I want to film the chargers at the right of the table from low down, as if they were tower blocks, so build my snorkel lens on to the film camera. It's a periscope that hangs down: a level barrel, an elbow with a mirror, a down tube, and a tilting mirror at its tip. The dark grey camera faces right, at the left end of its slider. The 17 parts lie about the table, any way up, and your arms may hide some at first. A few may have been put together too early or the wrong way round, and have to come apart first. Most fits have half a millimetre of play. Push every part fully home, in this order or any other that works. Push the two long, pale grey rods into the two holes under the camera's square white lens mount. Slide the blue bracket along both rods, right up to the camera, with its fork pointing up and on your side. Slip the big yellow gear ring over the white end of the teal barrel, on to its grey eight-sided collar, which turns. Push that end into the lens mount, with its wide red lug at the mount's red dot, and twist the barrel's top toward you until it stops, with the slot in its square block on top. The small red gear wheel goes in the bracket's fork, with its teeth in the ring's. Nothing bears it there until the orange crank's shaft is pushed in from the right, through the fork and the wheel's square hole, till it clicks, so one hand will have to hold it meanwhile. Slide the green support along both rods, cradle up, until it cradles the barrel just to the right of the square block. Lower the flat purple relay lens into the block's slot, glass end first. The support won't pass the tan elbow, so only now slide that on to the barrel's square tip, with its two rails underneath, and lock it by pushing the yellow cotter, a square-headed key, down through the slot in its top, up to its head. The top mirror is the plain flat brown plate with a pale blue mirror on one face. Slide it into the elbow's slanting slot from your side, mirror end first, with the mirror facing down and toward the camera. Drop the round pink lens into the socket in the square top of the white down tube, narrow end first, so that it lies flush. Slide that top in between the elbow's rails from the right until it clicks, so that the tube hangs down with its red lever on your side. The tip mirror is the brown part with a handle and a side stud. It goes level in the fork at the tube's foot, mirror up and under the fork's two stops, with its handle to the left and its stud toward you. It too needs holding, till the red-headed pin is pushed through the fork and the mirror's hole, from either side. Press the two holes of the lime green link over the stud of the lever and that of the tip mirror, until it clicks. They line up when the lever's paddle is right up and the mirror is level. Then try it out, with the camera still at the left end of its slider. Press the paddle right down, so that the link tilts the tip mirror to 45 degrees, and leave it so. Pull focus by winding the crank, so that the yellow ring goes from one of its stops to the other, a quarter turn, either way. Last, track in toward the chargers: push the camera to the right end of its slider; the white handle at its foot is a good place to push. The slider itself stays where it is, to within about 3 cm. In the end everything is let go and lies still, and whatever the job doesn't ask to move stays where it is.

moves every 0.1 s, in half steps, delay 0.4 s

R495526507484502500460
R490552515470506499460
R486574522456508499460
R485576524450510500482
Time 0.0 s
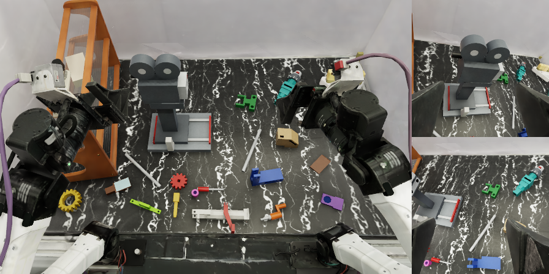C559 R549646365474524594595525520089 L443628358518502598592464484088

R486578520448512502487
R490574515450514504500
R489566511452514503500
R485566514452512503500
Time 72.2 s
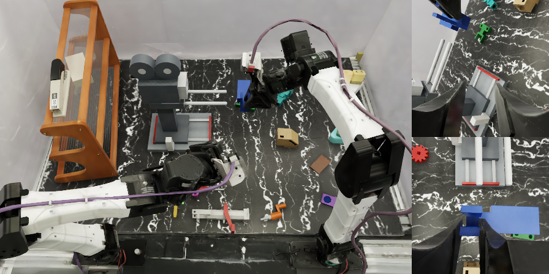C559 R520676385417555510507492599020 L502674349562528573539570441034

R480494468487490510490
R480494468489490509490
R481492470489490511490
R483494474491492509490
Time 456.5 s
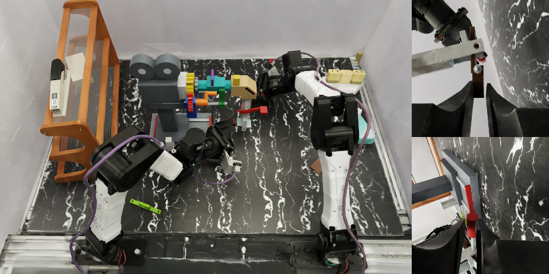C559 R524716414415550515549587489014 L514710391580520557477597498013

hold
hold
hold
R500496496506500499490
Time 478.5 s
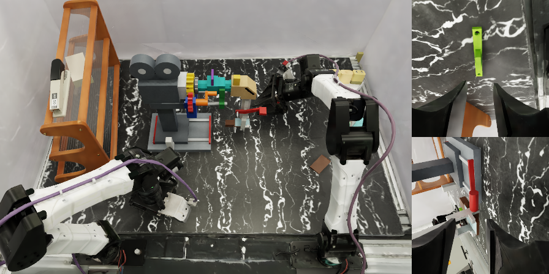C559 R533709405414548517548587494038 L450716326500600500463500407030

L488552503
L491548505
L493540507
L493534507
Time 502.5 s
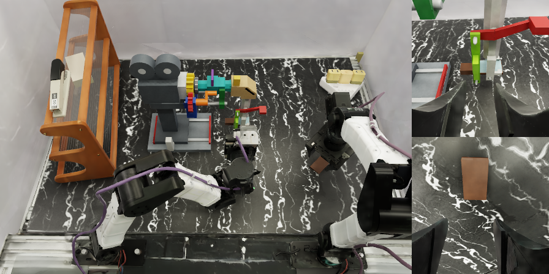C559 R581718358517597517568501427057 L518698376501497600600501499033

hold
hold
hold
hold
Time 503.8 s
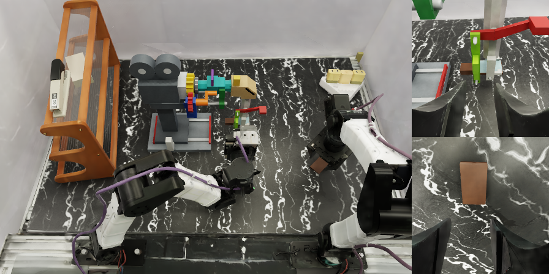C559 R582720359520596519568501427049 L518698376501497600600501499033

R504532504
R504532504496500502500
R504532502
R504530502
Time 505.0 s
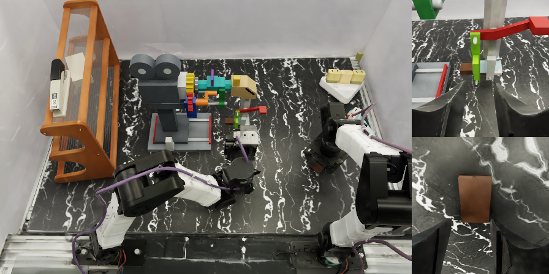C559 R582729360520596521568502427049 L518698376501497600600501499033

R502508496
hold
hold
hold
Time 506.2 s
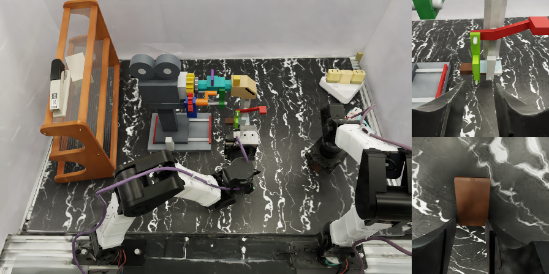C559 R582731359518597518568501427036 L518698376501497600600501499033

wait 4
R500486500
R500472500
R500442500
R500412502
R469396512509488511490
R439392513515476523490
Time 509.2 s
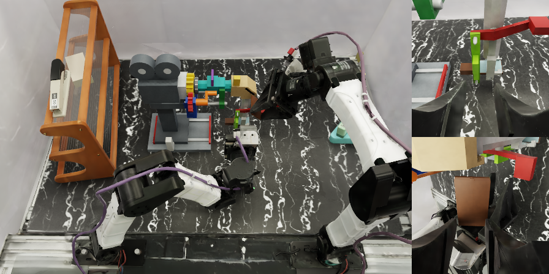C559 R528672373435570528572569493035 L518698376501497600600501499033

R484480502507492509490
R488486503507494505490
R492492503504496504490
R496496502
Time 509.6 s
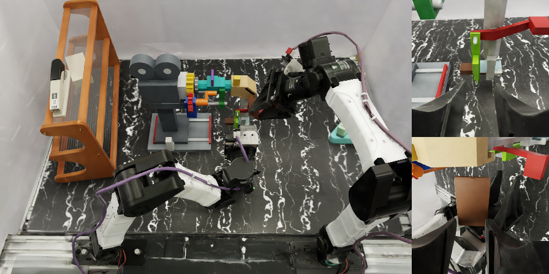C559 R527671373432568527570571495035 L518698376501497600600501499033

hold
hold
hold
R501502506
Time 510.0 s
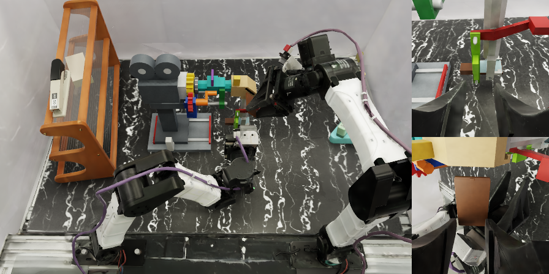C559 R525669373429565526567574499035 L518698376501497600600501499033

R501502512
R502502518
R504502518
R505500511
R506500503
R506500499
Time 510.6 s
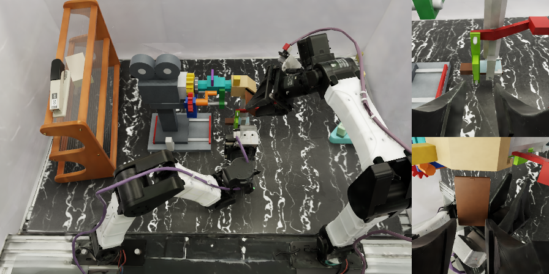C559 R524668374429565527567574500035 L518698376501497600600501499033

R506500499
R506500499
R506500499
R506500497
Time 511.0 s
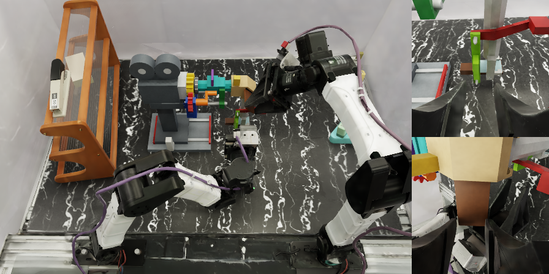C559 R524669376429565526567574500035 L518698376501497600600501499033

R504500498
R504500498
R504500498
hold
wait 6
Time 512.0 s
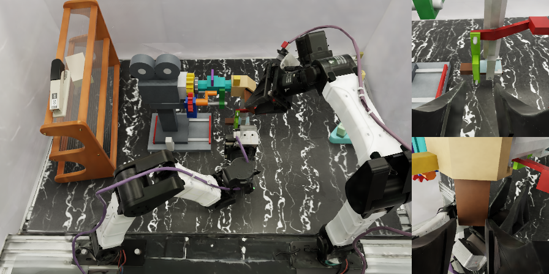C559 R524669375429565526567574500035 L518698376501497600600501499033

hold
R502500500500502500490
R504500502
R504500502
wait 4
R498500496
R494500497
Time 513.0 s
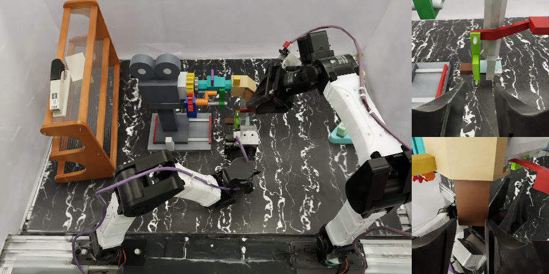C559 R525669376429565527568574499035 L518698376501497600600501499033

R494500497
R494500497
R496500496
hold
hold
R496500496500500498490
R496500496
R496498498
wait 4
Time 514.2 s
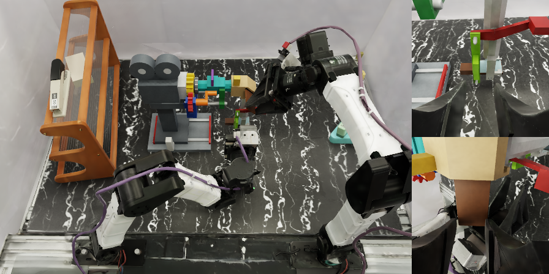C559 R525669376429565526567574499035 L518698376501497600600501499033

hold
hold
R502496500
R504496502
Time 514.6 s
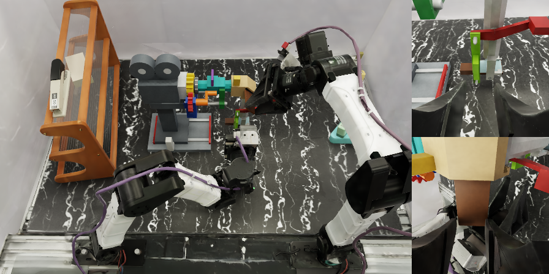C559 R524669376430566526568573499035 L518698376501497600600501499033

R504496500
R504498500
R504500500
R504500500
R504500500
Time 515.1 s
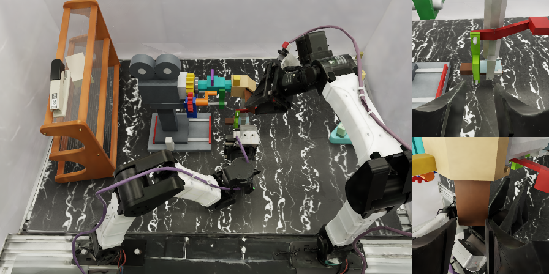C559 R524669376430566527568573499035 L518698376501497600600501499033

R504500500
hold
hold
hold
R500500504
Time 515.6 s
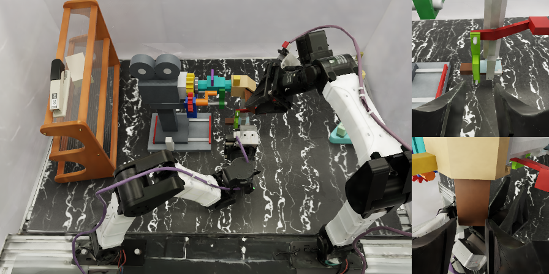C559 R524669375430566526568573499035 L518698376501497600600501499033

R501500508504500500490
R501500510
R501504512504502498490
R500504514
R500504516506502497490
R502504522504502500490
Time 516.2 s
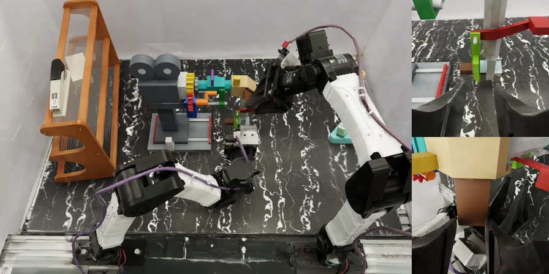C559 R525668375430566526568573499035 L518698376501497600600501499033

R503504528
R504504532500500502490
R504508536
R504518538
R504520540
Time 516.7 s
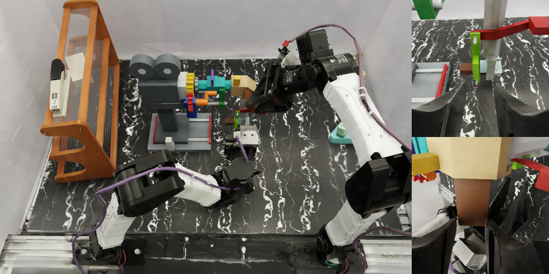C559 R525668376430566527568573499035 L518698376501497600600501499033

R505522546502502498490
R500500500500500500490
hold
hold
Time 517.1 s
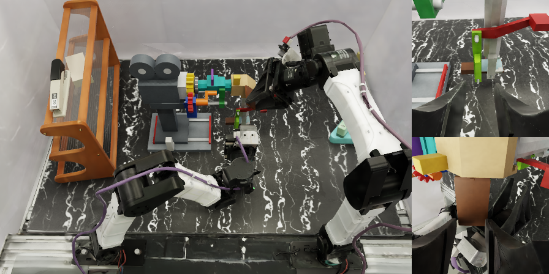C559 R525666377429565526567574499035 L518698376501497600600501499033

R500502504
R500502504
R502510500 L496486500502500486500
R504516496502498500490 L490472499507500471500
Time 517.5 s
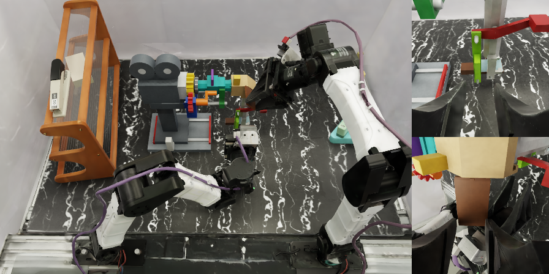C559 R524666376429566524567574499035 L518698376501497600600501499033

R503522494 L486458498509502459500
R505524491502498498490 L484444498510502449500
R503520494 L490448501509500457500
R504512496 L492450503509502457500
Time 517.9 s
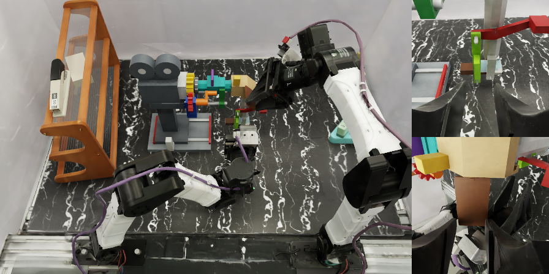C559 R525665376428565525567574499035 L518698376501497600600501499033

R502506500 L492462503508502461500
R502506500 L490468503508502465500
R502508500 L492472503507502473500
R502510500 L494470503507502475500
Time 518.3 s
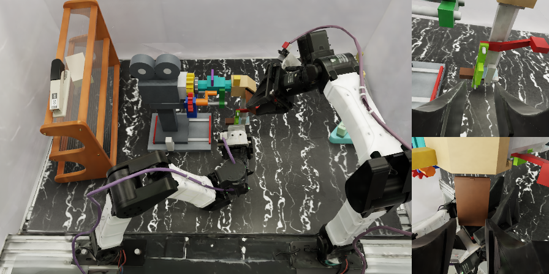C559 R525668374428565524567574500035 L516692375500494600598482499033

R502508500 L494472503505502475500
R502508500 L492470503505502473500
R502504500 L492468503507502473500
L492472503505502475500
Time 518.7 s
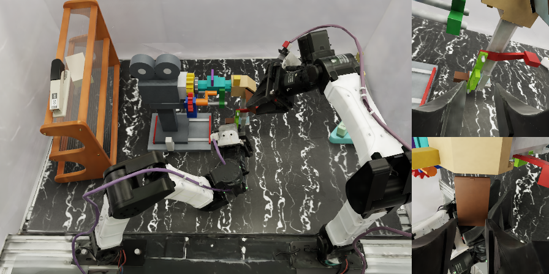C559 R525668375428565525567574501035 L515689374500491600595469497033

L492480505504500481500
L494486505503500490500
L495488507503500494500
L495492507
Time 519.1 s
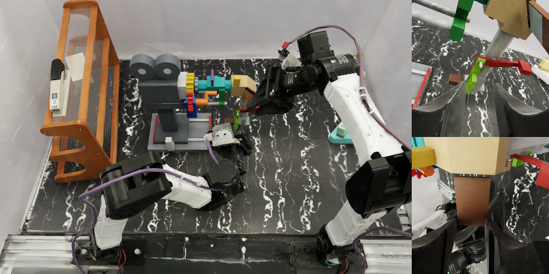C559 R525669375429565525568573501035 L514686374499489599591459496033

L495492507
L497494506
L497496506
L496496504
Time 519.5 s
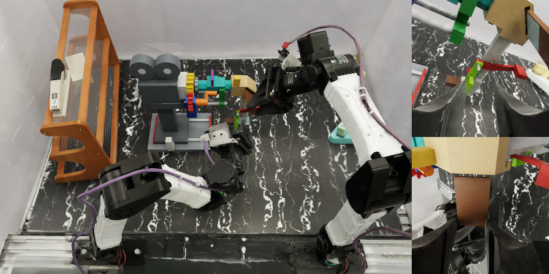C559 R525669375429566525568573501035 L514685374499488599589455496033

L498498504
hold
hold
hold
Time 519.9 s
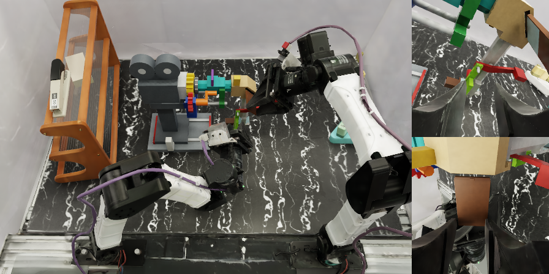C559 R525669375429566525568573501035 L514684374498488599588453496033

hold
hold
hold
hold
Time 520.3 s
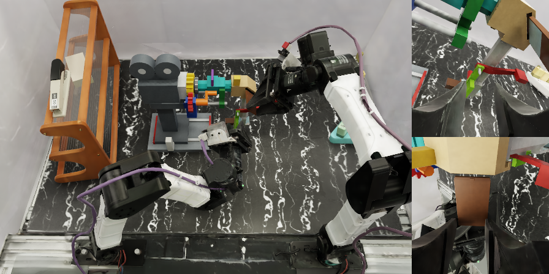C559 R525669375429566525568573501035 L513684374498488599588453496033

hold
R498500504
R499500510500502500490
R499500510
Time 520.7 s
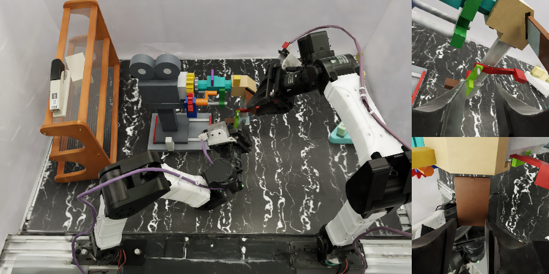C559 R525669375429566525568573501035 L514684374499487599588453495033

R499500510
R497500510
R497500510
R497498510
R497498508
R497498506
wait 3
R498498502
R498498502
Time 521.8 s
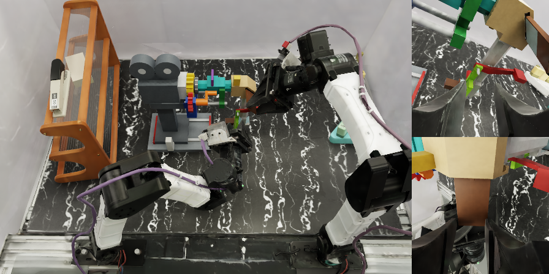C559 R525669376429566525568573501035 L514684374499487599588453495033

hold
hold
hold
hold
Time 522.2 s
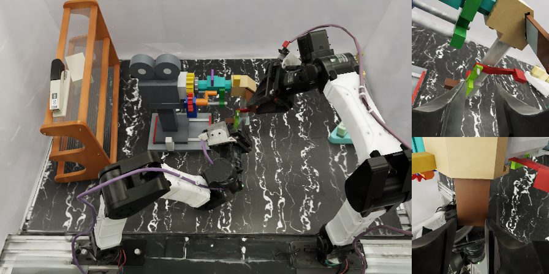C559 R525669376429566525568573500035 L514684374499487599588453495033

R498500504
R499500506502500500490
R499502510
R501502508504502500490
R501502508
R499502508
R499502506
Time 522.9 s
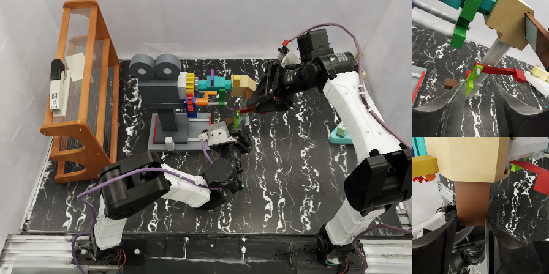C559 R525668377429565526568573501035 L514684374499487599588453495033

R501502506
R500502504
hold
hold
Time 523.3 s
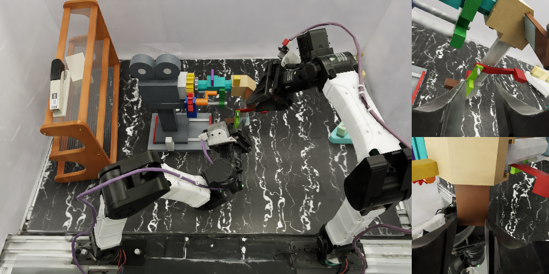C559 R525669378429565527568573501035 L514684374499487599588453495033

hold
R501500506
R501500512
R502498516498500500490
R502498518
R502498518
R503498510
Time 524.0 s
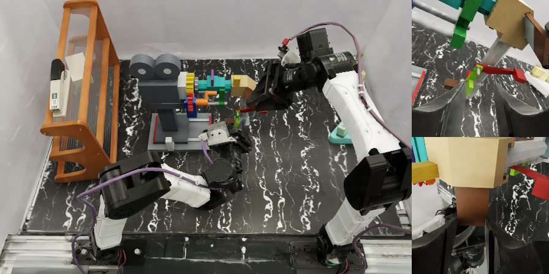C559 R525669378429565528568573501035 L514684374499487599588453495033

R503498510498500500490
R503498510
R503500510
R504500514500500500490
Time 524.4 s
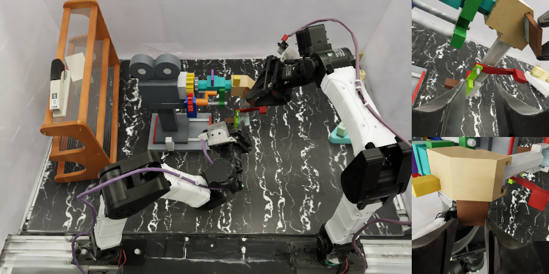C559 R525669382430565528568573501035 L514684374499487599588453495033

R504500516
R504500518
R504500522
R505500524
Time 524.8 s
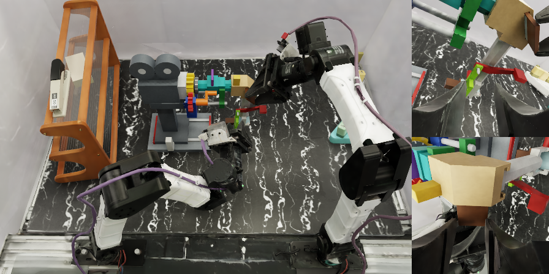C559 R525669384430565528568573501035 L514684374499487599588453495033

R504500518
R506500513
R505502511
R505502511
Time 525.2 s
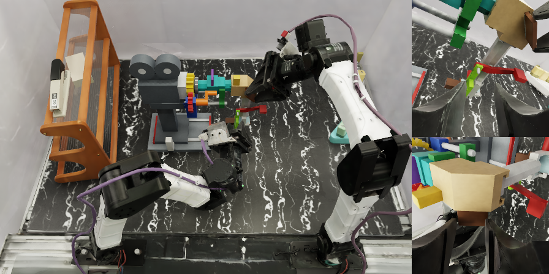C559 R525668386430566528568573500035 L514684374499487599588453495033

R505502511
R505502511
R503502512
R503502512
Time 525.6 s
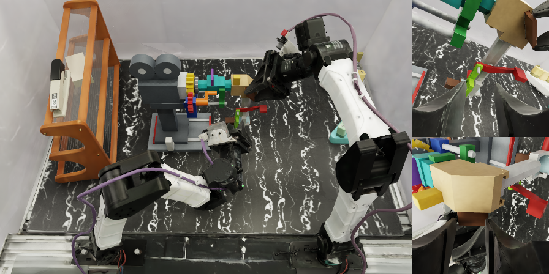C559 R525668386430566527568573499035 L514684374499487599588453495033

R500500500500500500490
hold
hold
hold
hold
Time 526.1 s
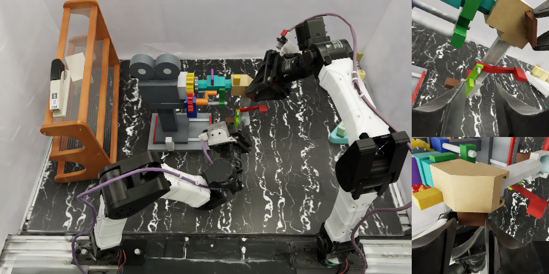C559 R525668386429565526568574500035 L514684374499487599588453495033

hold
R498502496
R497502494500504502490
R497502494500504502526
R497502494500504502526
R498502496500502500525
R498500486
R498500480494500501500
R498500480494500501500
R498498480
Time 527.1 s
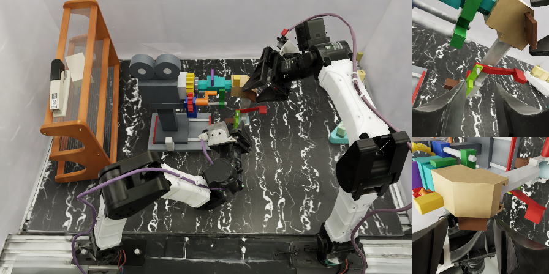C559 R525669388429564529567574501059 L514684374499487599588454495033

R498488484
R501486488
R511480491500498500500
R521480492498496498500
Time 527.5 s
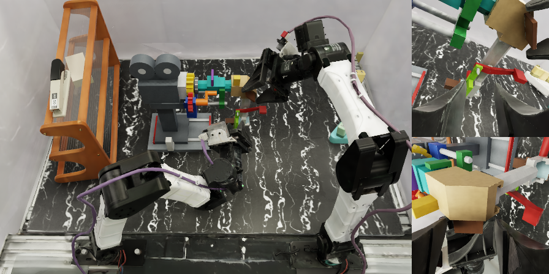C559 R525671387429565528568574499060 L514684374499487599588454495033

R544460495496496498500
R566440501
R555460502
R528496497492492501500
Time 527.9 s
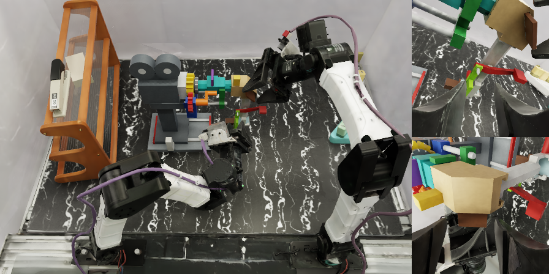C559 R525668386429565529567574499060 L514684374499487599588454495033

R501528492486490500500
R489530495486488502500
R490524503490490503500
R489522505492490503500
